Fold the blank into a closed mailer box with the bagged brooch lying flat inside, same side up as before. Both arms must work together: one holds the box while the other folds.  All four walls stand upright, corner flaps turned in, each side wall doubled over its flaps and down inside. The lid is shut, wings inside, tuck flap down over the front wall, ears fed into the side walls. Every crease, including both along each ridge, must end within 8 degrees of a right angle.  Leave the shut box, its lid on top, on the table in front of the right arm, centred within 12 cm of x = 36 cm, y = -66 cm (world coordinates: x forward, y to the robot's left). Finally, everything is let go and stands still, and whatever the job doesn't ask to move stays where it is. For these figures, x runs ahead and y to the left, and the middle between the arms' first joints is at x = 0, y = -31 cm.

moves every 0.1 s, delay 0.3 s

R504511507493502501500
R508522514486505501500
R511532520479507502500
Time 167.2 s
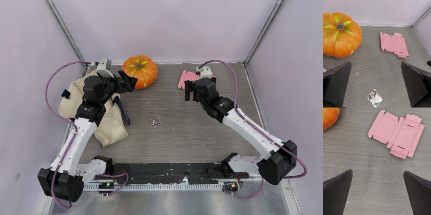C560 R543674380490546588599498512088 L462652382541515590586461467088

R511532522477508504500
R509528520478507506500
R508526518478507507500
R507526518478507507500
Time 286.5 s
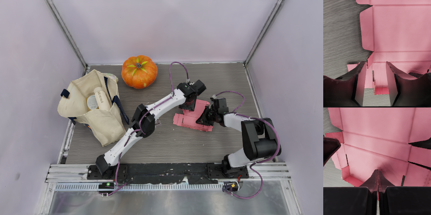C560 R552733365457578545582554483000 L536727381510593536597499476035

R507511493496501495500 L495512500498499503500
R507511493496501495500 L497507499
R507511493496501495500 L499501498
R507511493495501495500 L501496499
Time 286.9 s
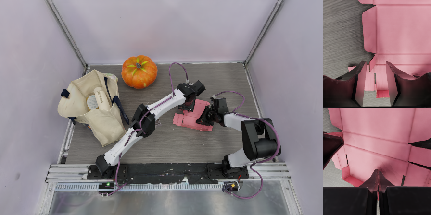C560 R552733365457578545582554483000 L535730382508594534597500477035

R507511493495501495500 L502496499
R507511493495501495500 L502496500
R507511493496501495500 L502496500
R507511493496501495500 L502496500
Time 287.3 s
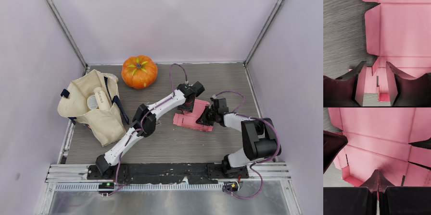C560 R552733365457578545582554483000 L534732382506594533597502477035

R507511493496501495500 L502496500
R507511493495501495500 L502497500
R507511493495501495500 L501497500
R507511493495501495500
R507511493496501495500
R507510493496501495500
R507511493495501495500 L500499499500500500495
R507511493495501495500 L501499498500500500495
R507511493495501495500 L501499499500500500495
R507510493496501495500 L501499499500500500495
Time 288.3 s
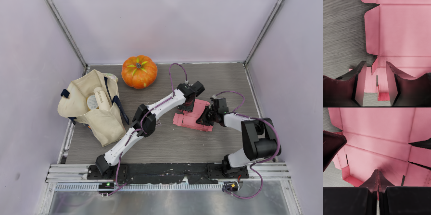C560 R552733365457578545582554483000 L534731382507594533597501477035

R507511493496501495500 L500499500500500500495
R507511493496501495500 L500499500500500500495
R507511493495501495500 L500499500500500500495
R508511493495501495500 L500499500500500500495
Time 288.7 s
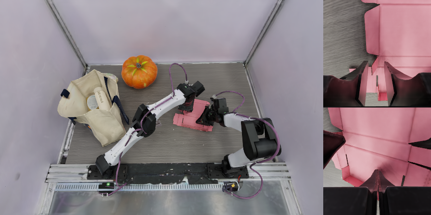C560 R552733365457578545582554483000 L534731382506594533597501477028

R507510493496501495500 L500499500500500500495
R507510493496501495500 L501499500500500499495
R507511493496501495500 L501499500500500499495
R507511493495501495500 L501500500500500500495
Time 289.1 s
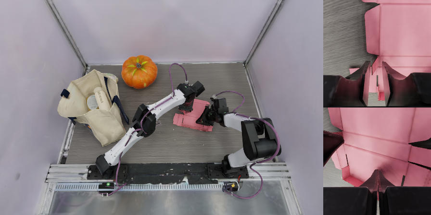C560 R552733365457578545582554483000 L534731382506594533597502477021

R507511493495501495500 L501500500500500499495
R507511493496501495500 L501499500500500499495
R507511493496501495500 L500501500500500500495
R507511493496501495500 L501501500500500500495
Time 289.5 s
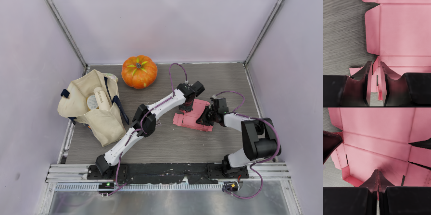C560 R552733365457578545582554483000 L534731382506594533597501477015

R507511493495501495500 L501501500500500500495
R507511493495501495500 L500501500500500500495
R507511493496501495500
R507510493496501495500
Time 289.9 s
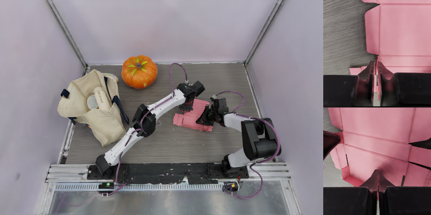C560 R552733365457578545582554483000 L534731382506594533597501477005

R507511493496501495500
R507511493495501495500 L500499499507500498500
R507511493495501495500 L499498498514500497500
R507511493496501495500 L499497497520500495500
R508511493496501495500 L501496498524500495500
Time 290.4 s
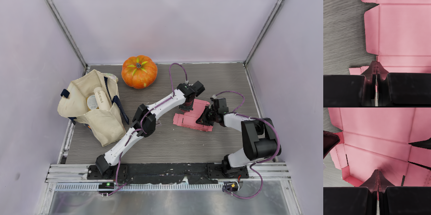C560 R552733365457578545582554483000 L534731382507594533597501477002

R508511493496501495500 L501496498525500496500
R508511493496501495500 L501496498525500496500
R508511493496501495500 L500497497524500496500
R508511493496501495500 L500498497524500496500
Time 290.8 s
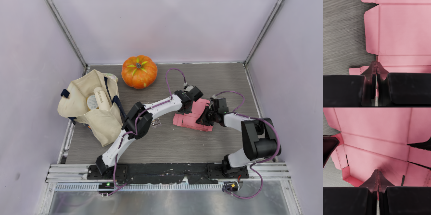C560 R551733364457578545582554484000 L533730380512584553598499478002

R508511493496501495500 L500498497524500496500
R508511493496501495500 L500498497525500496500
R508511493496501495500 L500499497525501496500
R508511493496501495500 L500499497525501496500
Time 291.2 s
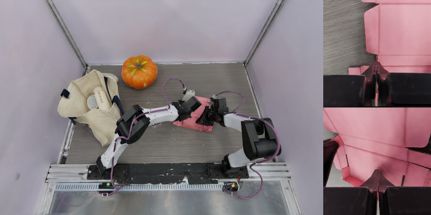C560 R551733364457578545582554484000 L533729379516571569598500478001

R508511493496501495500 L500499497525501496500
R508511493496501495500 L500500497525501496500
R508511493496501495500 L501500498518501497500
R508511493496501495500 L501500500512501499500
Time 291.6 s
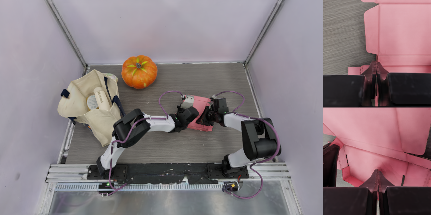C560 R551733364457578545582554484000 L533728377519551584598500478002

R508511493496501495500 L502501502507500501500
R508511493496501495500 L502501502505500501500
R508511493496501495500 L501501502504500501500
R508511493496501495500 L501501501503500501500
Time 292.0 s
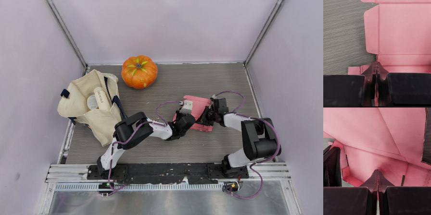C560 R551733365457578545582554484000 L532728376521537590597500477001

R508511493496501495500
R508511493495501495500
R508511493495501495500
R508511493495501495500
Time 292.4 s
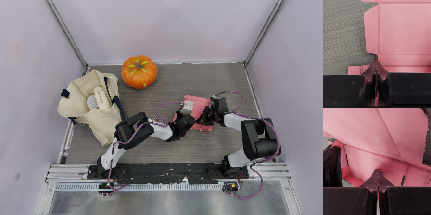C560 R551733365457578545582554484000 L533728377521535591597501477001

R508511493495501495500
R508511492495501495500
R508510493495501495500 L500501500500500500519
R508511492495501495500 L500501500500500500519
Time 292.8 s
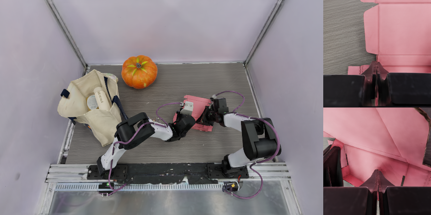C560 R551733365457578545582554484000 L533728377521534592597502477001

R508511493495501495500 L500502500500500500516
R508511492495501495500 L499503500
R508511492495501495500 L498504499
R508511492495501495500 L498504499
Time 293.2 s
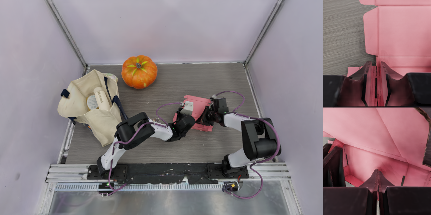C560 R551733365457578545582554484000 L533727377521533592597501477019

R508511493495501495500 L498504499
R508511492495501495500 L499504499
R508511492495501495500 L499504499
R508511492495501495500 L499504499
R508511493495501495500 L499503499
R508511492495501495500 L499502499
R508510493495501495500
